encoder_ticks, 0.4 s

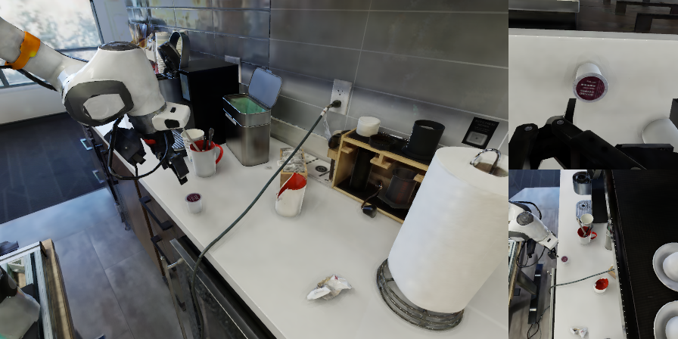R joints 3 -19 -2 -153 6 146 -9, 450 24 130, 19 8 -98, -9 99 6, 88. Camera 249 -579 530, 53 66 -54, 78 -62 0
2085,1832,2030,311,2117,3708,1948,88

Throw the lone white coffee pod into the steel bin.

2050,1849,2055,290,2066,3775,2008,88
